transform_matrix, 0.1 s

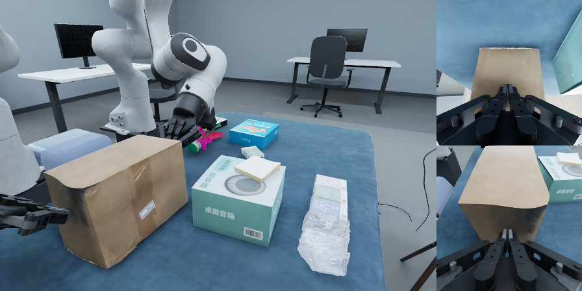R 380 -347 108, 7 76 -65, 100 -7 3, 1. L 400 -75 107, -2 -78 -63, 100 -5 4, 1. Camera 751 -520 373, -40 82 -41, 90 44 1
right matrix: 0.022 0.997 0.072 0.380 0.649 -0.069 0.758 -0.347 0.760 0.030 -0.649 0.108; gripper: 0.001
left matrix: 0.061 0.998 -0.019 0.400 0.625 -0.054 -0.779 -0.075 -0.778 0.036 -0.627 0.107; gripper: 0.001

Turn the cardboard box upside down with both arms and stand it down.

right matrix: 0.037 0.999 0.022 0.375 0.600 -0.040 0.799 -0.316 0.799 -0.016 -0.601 0.106; gripper: 0.000
left matrix: 0.052 0.996 -0.069 0.390 0.605 -0.087 -0.791 -0.104 -0.794 -0.001 -0.607 0.112; gripper: 0.000
